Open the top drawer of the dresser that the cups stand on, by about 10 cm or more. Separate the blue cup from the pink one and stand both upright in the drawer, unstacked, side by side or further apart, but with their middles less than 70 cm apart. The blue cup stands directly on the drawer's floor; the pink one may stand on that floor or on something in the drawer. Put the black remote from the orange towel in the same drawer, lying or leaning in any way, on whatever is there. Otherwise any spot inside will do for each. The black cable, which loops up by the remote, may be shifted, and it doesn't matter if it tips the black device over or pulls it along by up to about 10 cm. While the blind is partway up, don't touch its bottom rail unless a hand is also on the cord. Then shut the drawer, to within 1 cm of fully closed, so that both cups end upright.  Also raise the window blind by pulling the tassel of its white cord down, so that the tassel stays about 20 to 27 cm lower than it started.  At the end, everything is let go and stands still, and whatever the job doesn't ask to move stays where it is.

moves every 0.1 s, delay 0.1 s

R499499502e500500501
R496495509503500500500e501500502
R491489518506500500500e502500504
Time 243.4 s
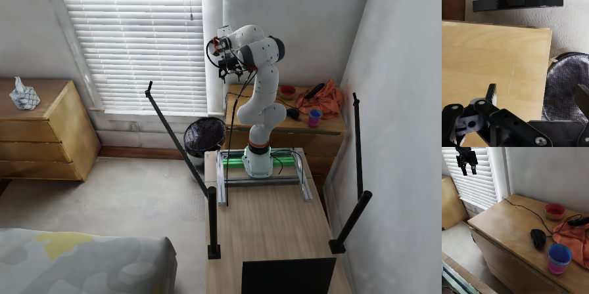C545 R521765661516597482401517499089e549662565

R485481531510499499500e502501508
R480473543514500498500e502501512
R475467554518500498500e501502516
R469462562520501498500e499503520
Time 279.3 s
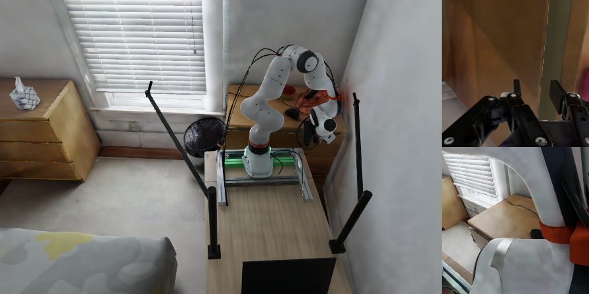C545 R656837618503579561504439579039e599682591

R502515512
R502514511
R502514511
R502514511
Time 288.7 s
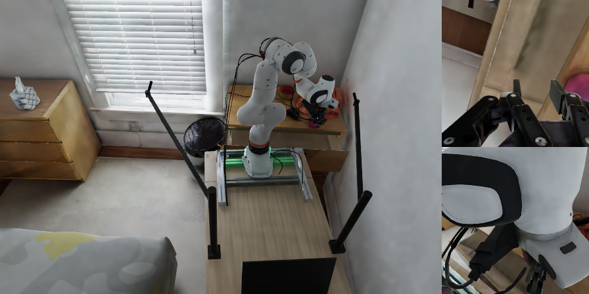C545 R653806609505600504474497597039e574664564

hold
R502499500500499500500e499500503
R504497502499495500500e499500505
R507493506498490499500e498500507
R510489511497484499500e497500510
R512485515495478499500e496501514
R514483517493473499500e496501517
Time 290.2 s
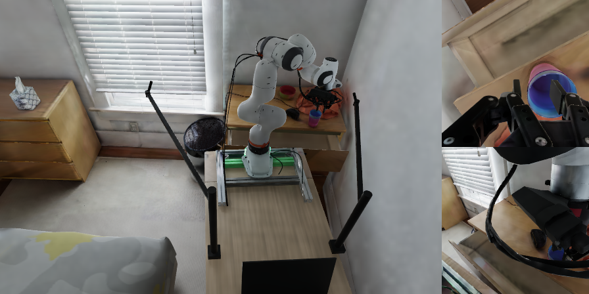C545 R659790627505600493413508548039e572664571

R499504527492466507500e516508522
R497506525494470507500e517508520
R496508523495474507500e517508517
R496510520497478507500e516507515
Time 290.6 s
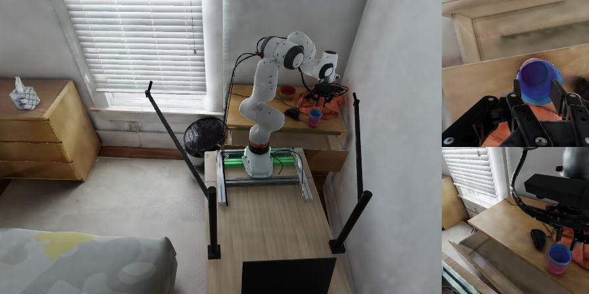C545 R659786633504599489402506520039e574665574

R496512515497484506500e515507513
R496514511498489505500e513506511
R496516508499493505500
R496517507499495504500
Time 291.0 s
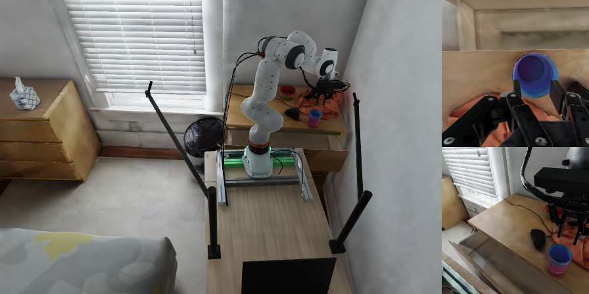C545 R660785635503599487401504510039e575666575

R495517506499496504500
R494517506499496504500
R495515506500497503500
R497511505
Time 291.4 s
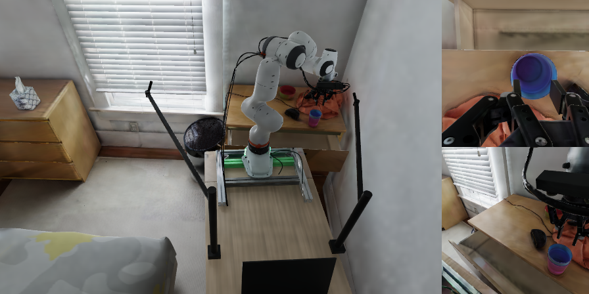C545 R659788636501599486400502506039e576666576

R499505504
R500501503
R500498503
R499498502
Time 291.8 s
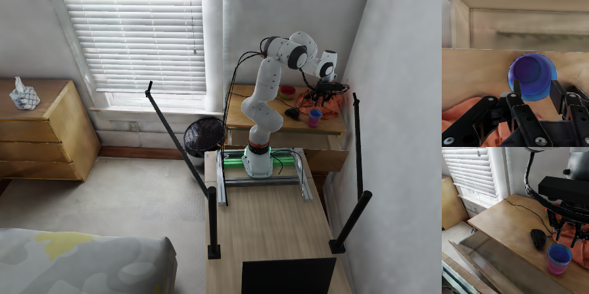C545 R659789637500599486400501505039e578667577

R499498502
hold
hold
hold
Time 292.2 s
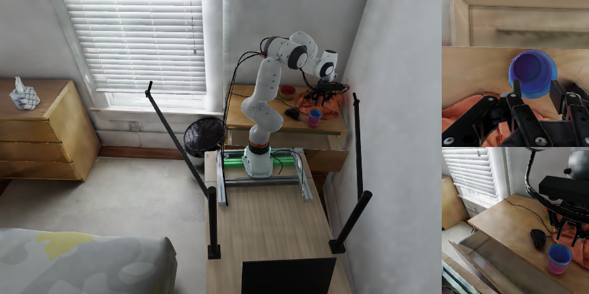C545 R659789637500599487400501506039e578667577

R498499499
R498499498
R498499498
R498499498
R498500498
R498500498
R498500498
